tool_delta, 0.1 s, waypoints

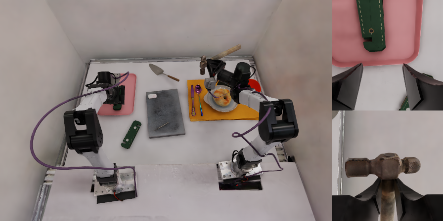R 195 682 651, -80 6 59, -1 -100 9, 20. L -289 857 535, 2 88 48, 100 0 -4, 66. Camera 954, -2 87 49, 100 2 0

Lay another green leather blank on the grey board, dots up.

R500500500500500499481 L464534463498505505499
